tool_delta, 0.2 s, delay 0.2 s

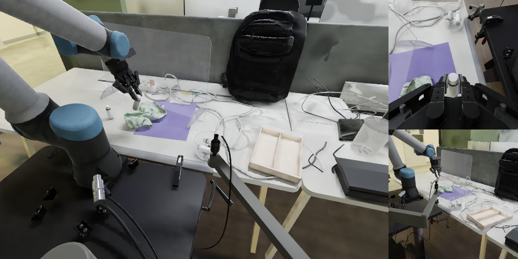R -241 391 717, 45 87 -20, -40 0 -91, 20. Camera 596, 0 63 78, 100 0 0

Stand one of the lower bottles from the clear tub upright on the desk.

R339500408509533491480
